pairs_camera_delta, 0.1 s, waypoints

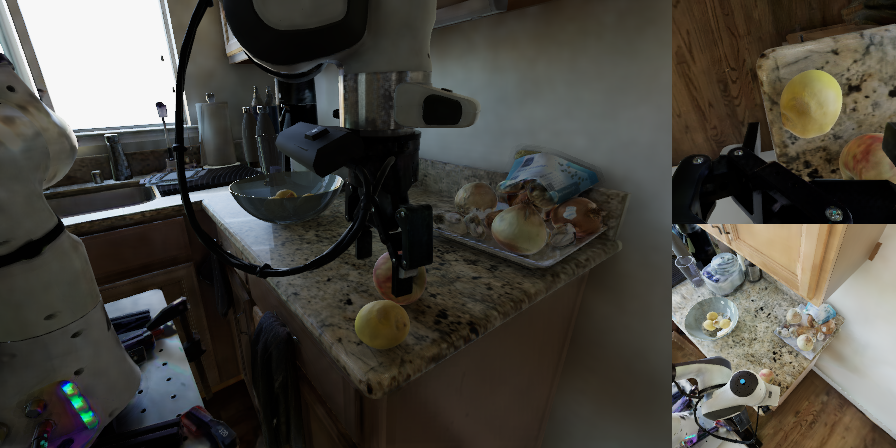R 53 61 389, 3 93 37, -37 -33 87, 88. Camera 305, -4 -93 -37

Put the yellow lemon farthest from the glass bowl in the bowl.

position x=+0 y=+9 z=+4 rotation rx=+0.0 ry=+0.3 rz=-0.2
